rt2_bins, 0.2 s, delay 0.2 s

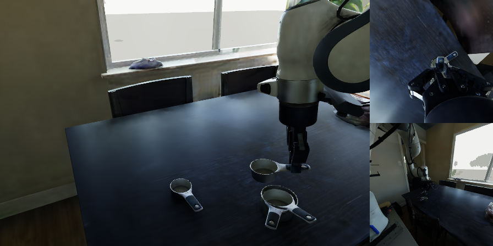R 500 56 139, -10 -11 -99, -75 66 0, 23. Camera 202 507 486, 79 -42 -45, -47 -88 0

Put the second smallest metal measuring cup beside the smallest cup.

0 149 153 122 132 120 83 255
